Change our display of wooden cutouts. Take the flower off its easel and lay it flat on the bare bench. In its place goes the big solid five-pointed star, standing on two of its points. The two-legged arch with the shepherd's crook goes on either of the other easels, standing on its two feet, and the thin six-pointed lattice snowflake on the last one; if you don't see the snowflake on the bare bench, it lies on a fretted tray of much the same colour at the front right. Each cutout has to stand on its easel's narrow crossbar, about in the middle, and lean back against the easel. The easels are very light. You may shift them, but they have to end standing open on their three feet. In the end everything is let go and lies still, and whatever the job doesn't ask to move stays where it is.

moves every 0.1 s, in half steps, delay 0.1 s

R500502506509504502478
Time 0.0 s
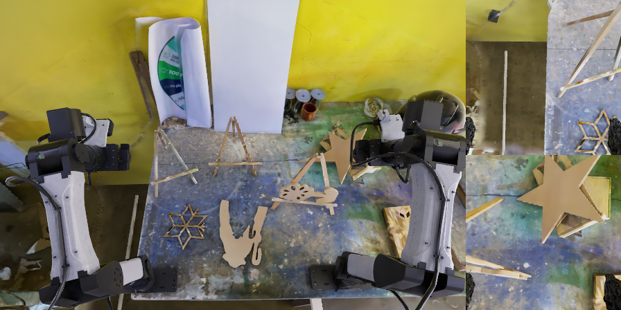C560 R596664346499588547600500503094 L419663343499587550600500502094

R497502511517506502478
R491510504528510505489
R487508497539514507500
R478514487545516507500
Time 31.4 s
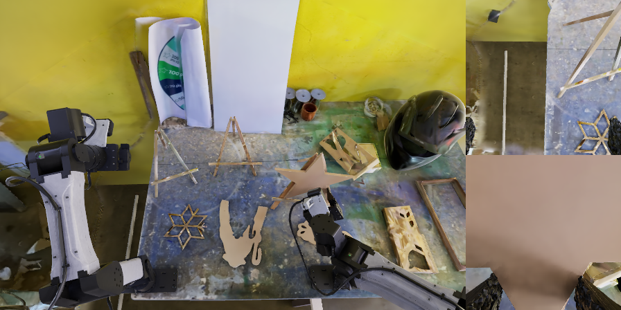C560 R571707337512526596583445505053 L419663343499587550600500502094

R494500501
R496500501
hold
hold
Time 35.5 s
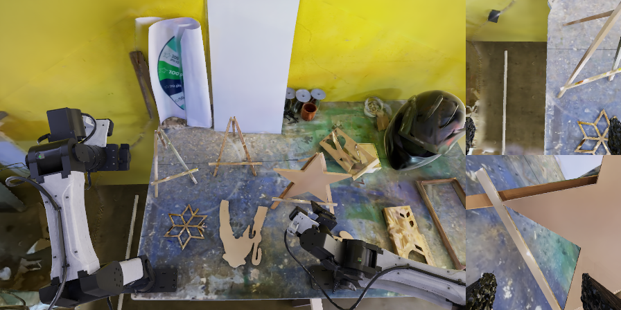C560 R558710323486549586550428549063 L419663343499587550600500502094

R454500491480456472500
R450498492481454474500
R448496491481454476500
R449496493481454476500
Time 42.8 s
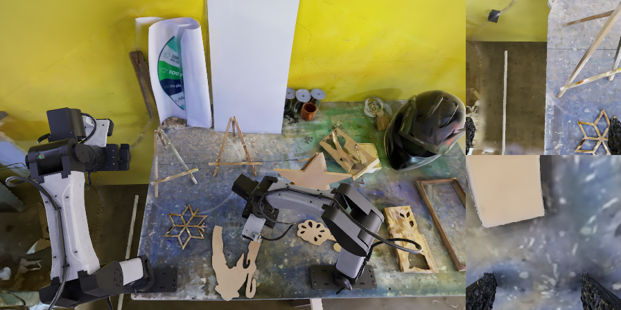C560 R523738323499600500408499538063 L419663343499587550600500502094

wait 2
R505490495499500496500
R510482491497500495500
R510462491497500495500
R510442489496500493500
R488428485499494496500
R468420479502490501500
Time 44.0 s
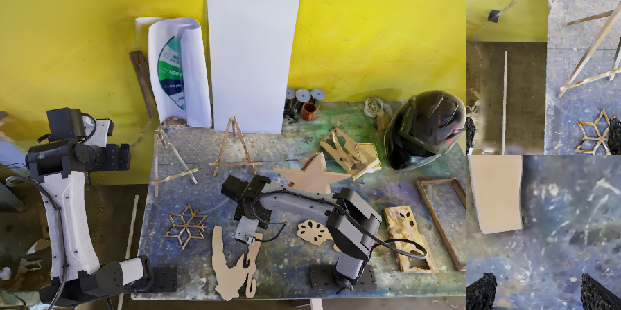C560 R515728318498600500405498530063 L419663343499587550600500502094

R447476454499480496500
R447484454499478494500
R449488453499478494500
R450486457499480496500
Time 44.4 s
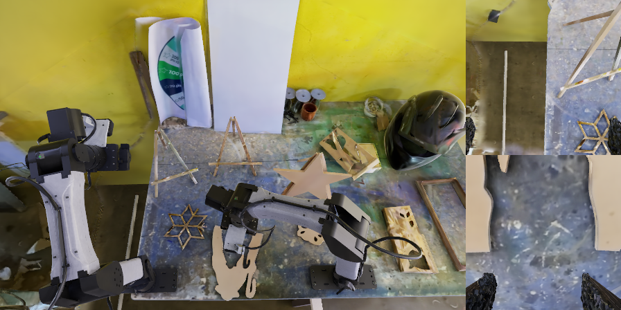C560 R504725311497600501402497518063 L419663343499587550600500502094

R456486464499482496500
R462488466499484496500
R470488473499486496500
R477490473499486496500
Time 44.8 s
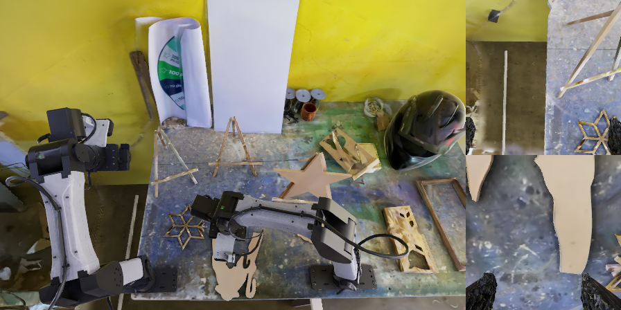C560 R495724306496600501401496509063 L419663343499587550600500502094

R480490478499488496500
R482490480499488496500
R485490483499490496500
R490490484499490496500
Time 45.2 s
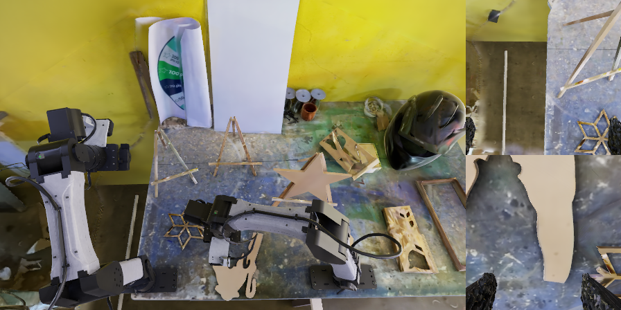C560 R491724304495600501400495506063 L419663343499587550600500502094

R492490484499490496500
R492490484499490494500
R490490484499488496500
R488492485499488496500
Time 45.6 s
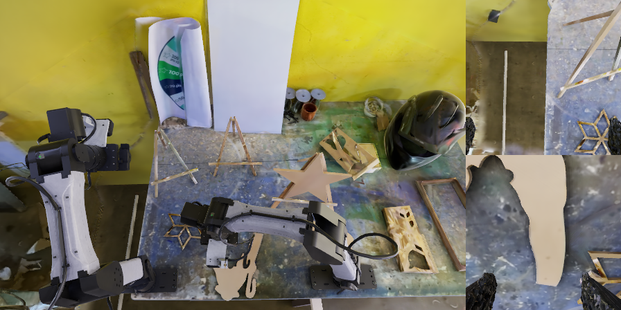C560 R489724302495600501400495504063 L419663343499587550600500502094

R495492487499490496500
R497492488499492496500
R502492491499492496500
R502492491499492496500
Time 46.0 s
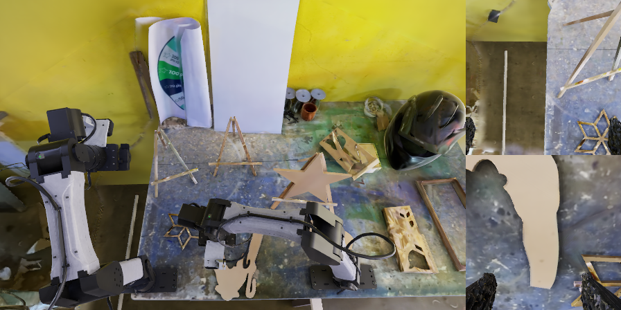C560 R488724302495600500400495503063 L419663343499587550600500502094

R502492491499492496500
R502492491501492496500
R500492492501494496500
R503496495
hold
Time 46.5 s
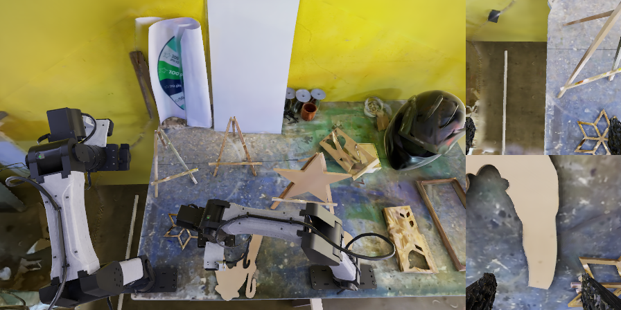C560 R488723300496600500400496500063 L419663343499587550600500502094

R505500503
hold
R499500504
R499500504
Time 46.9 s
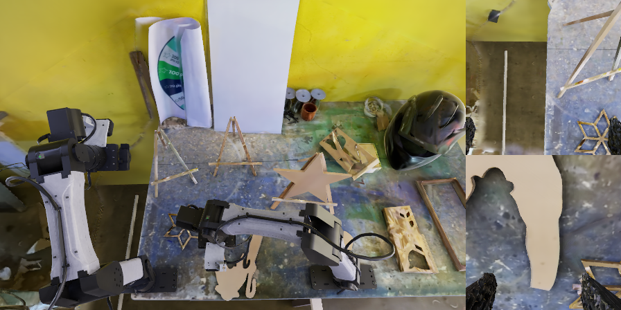C560 R488723300497600500400497499063 L419663343499587550600500502094

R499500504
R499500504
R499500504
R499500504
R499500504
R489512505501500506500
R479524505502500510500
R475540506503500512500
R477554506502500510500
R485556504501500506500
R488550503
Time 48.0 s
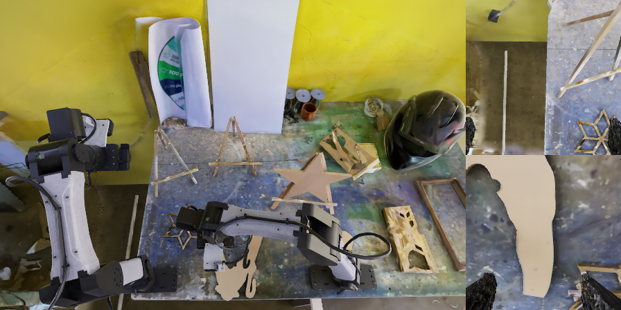C560 R487727300495600500400495499063 L419663343499587550600500502094

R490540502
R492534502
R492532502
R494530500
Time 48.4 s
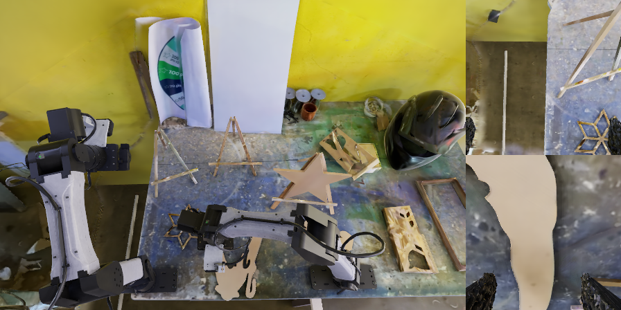C560 R486732301494600501400494499063 L419663343499587550600500502094

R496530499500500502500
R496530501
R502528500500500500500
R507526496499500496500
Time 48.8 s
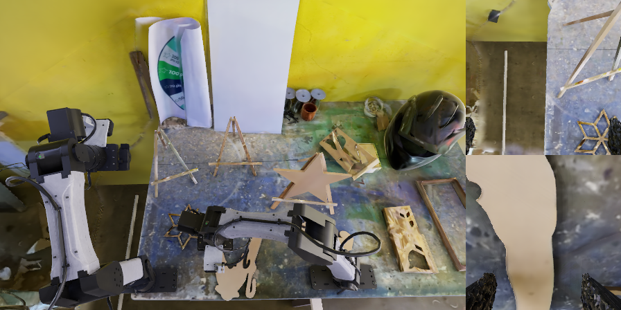C560 R486734301494600501400494499063 L419663343499587550600500502094

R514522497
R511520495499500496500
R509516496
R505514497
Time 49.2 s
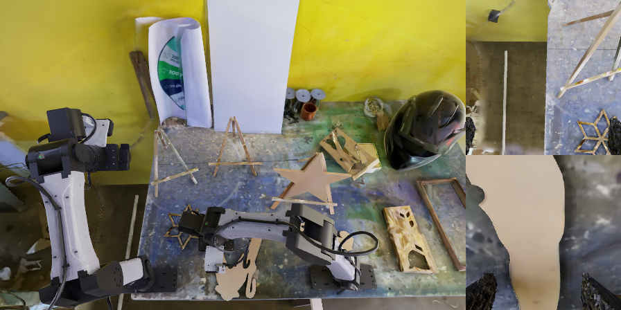C560 R487736300496600500400496499063 L419663343499587550600500502094

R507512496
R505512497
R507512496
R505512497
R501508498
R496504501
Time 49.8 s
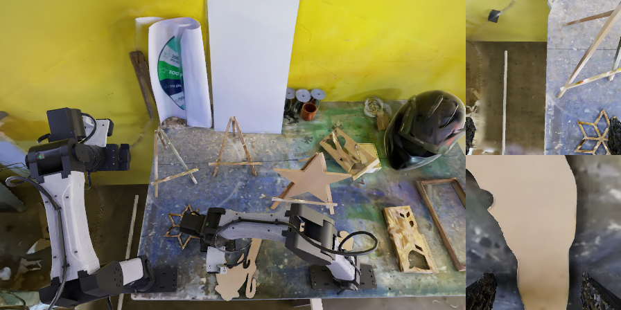C560 R488737300498600500400498499063 L419663343499587550600500502094

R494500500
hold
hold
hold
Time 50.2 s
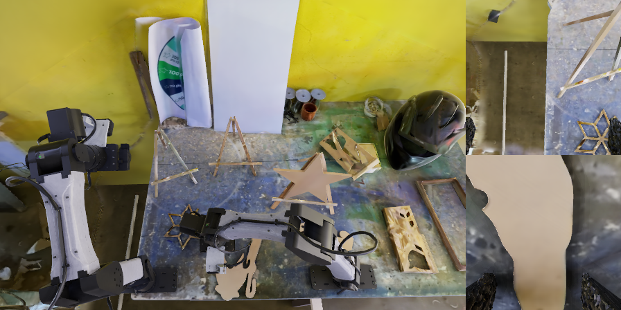C560 R488737300496600500400496499063 L419663343499587550600500502094

hold
hold
R502500500500500500460
R502500500500500500460
R500500500500500500479
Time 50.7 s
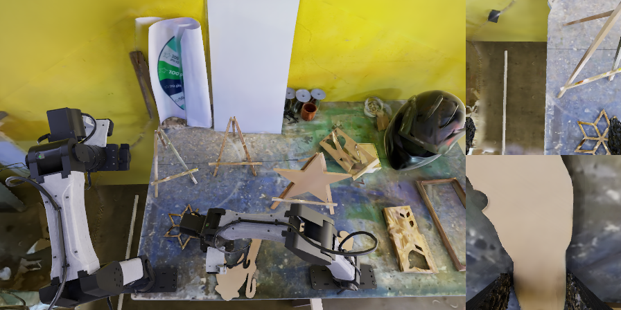C560 R488738300497600500400497499039 L419663343499587550600500502094

R500500500500500500487
R500500500500500500487
R500500500500500500487
R504490499500500498490
R508480498499502496490
R505462503498508500490
R502442508499514502490
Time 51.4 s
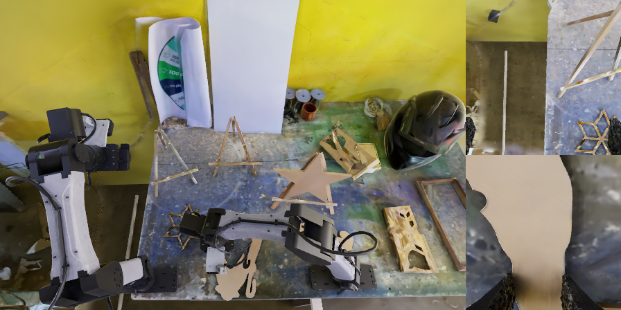C560 R488738300497600500400497499035 L419663343499587550600500502094

R493426522501528510490
R485412537501542518490
R483410546502550524490
R481410556501556529490
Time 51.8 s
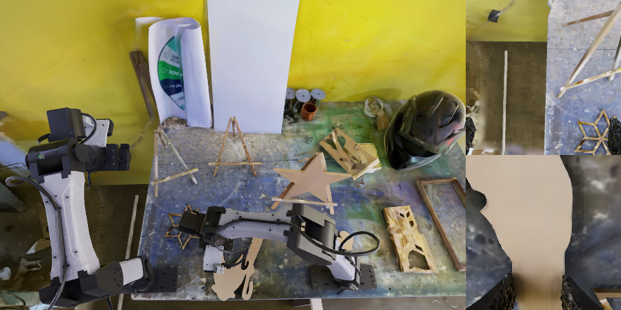C560 R487735301495600501400495509035 L419663343499587550600500502094

R478414559502558532490
R474420558503558534490
R467426558503558536490
R467430558504560538490
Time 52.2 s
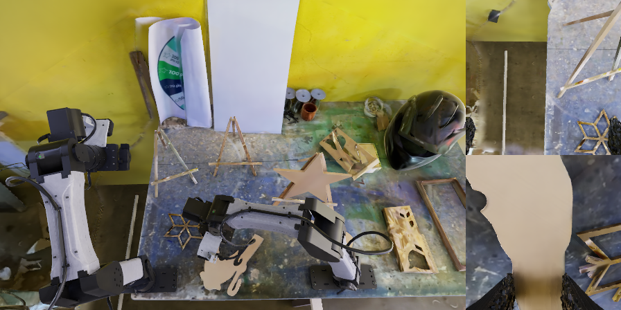C560 R486728308487599504407486533035 L419663343499587550600500502094

R470434559504560538490
R472434561504560538490
R469432564504560540490
R467428566507560542490
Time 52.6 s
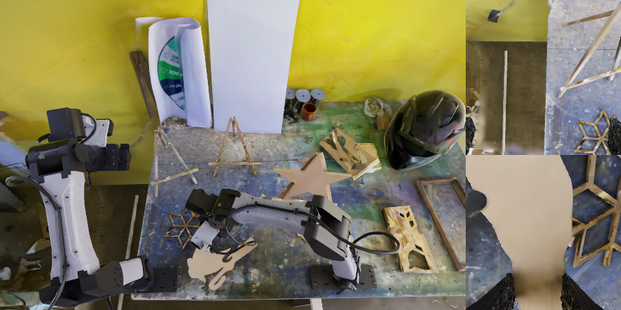C560 R484725314478597508420477556035 L419663343499587550600500502094

R466428569507560542490
R466424569507560544490
R467424571508560546490
R467422573508560547490
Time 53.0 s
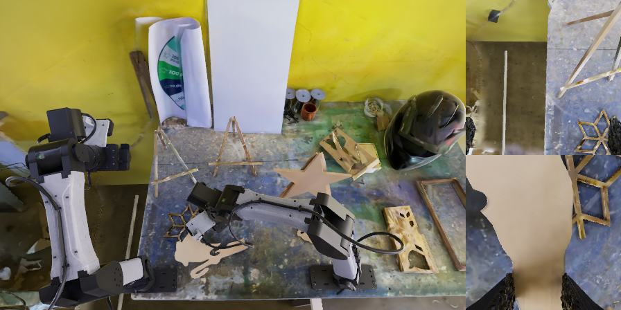C560 R481723321471594516440469574035 L419663343499587550600500502094

R465420573511558549490
R463418573511558551490
R463416573513558550490
R464414575513560552490
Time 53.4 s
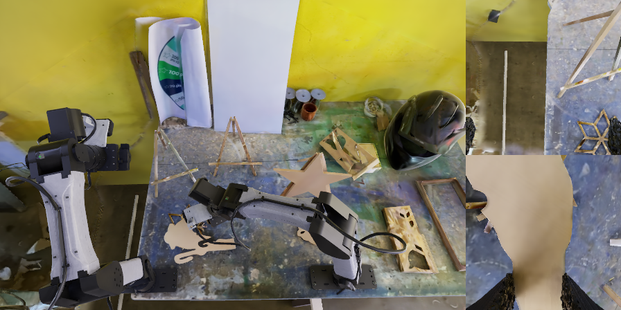C560 R479721327465590525464462585035 L419663343499587550600500502094

R464412577516560554490
R467414579516560556490
R467412579516558556490
R465412579519558557490
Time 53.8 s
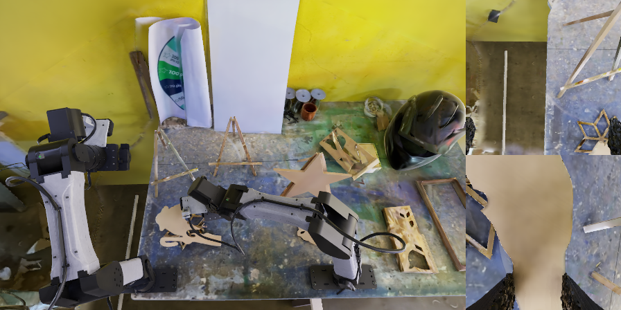C560 R476719333461584538491456589035 L419663343499587550600500502094

R465410579519558559490
R467416579519558559490
R466422577519558557490
R466428575519558557490
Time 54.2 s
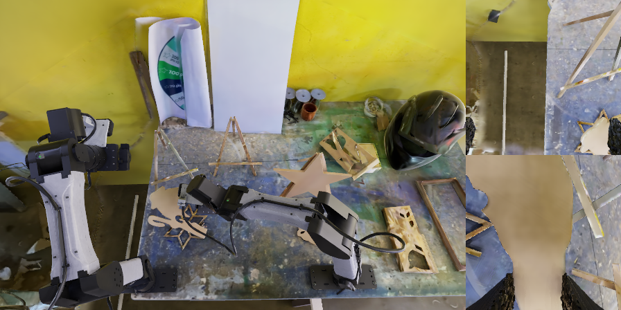C560 R473714340458574552520452585035 L419663343499587550600500502094

R465434573518556555490
R465434573521556557490
R463424573521556559490
R457410573525556564490
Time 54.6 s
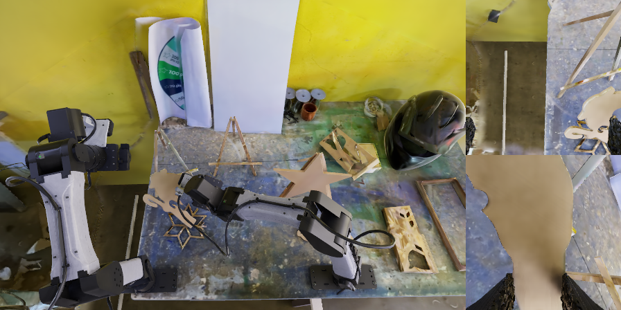C560 R472714348462566565546452575035 L419663343499587550600500502094

R454406572525554566490
R456404569525552566490
R459398566525548566490
R463394563527544565490
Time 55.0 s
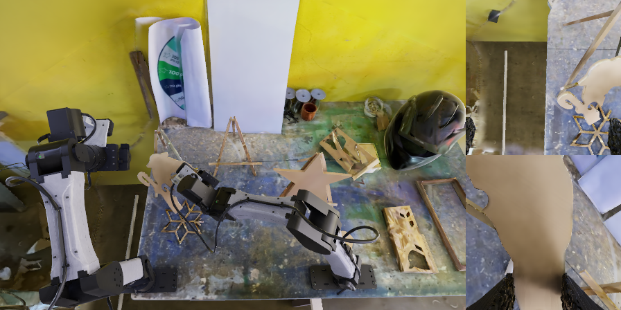C560 R468712355468555577568457559035 L419663343499587550600500502094

R468398554526536559490
R472406544522530554490
R475412538521524550490
R474416534520520546490
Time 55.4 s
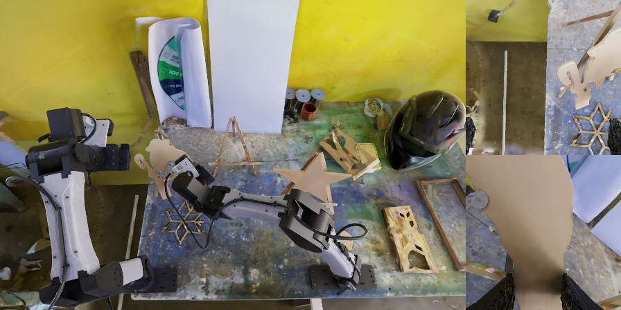C560 R465707360471545585582465546035 L419663343499587550600500502094

R475420531518518545490
R474422529517516541490
R479426524516514537490
R483428521515512533490
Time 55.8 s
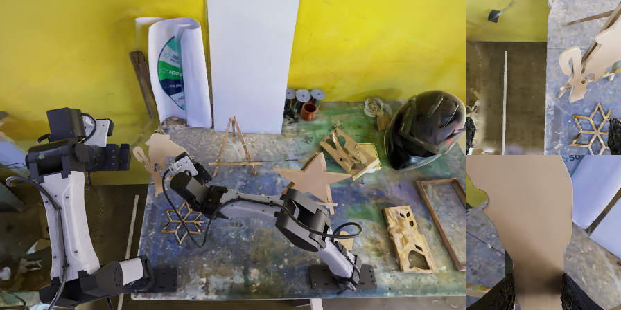C560 R463706362472540587586471541035 L419663343499587550600500502094

R484432519514510529490
R486434518513508528490
R486436516511508528490
R487442514510508524490
